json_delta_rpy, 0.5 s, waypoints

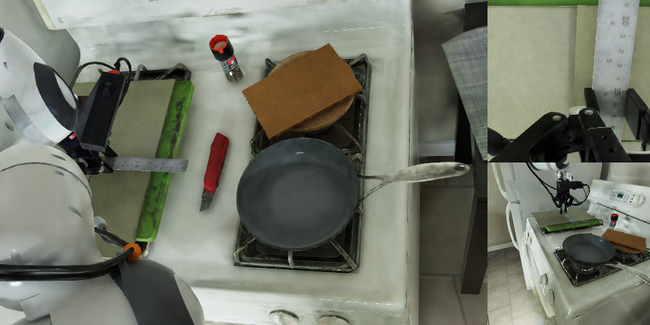R 640 240 107, 2 -1 -100, -97 23 -2, 27. Camera 109 -230 901, 50 22 -84, -5 -96 -28

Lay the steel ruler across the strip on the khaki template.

{"arm": {"position": {"x": 5.4, "y": 13.3, "z": -4.8}, "rotation": {"roll": 0.2, "pitch": 0.6, "yaw": 0.0}, "grip": 0.00}}
